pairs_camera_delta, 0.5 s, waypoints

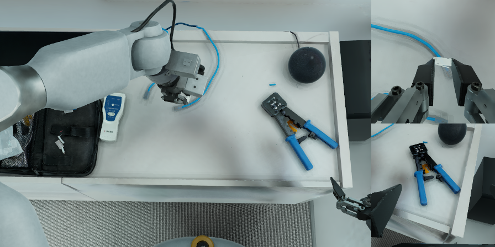R 368 106 935, -24 -63 74, 96 -27 7, 98. L 3 -62 1071, 27 30 91, -27 94 -22, 21. Camera 1091, 0 -27 -96

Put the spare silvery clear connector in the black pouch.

L: position x=-200 y=+8 z=-2 rotation rx=+4.6 ry=+1.3 rz=+34.6 grip=-21
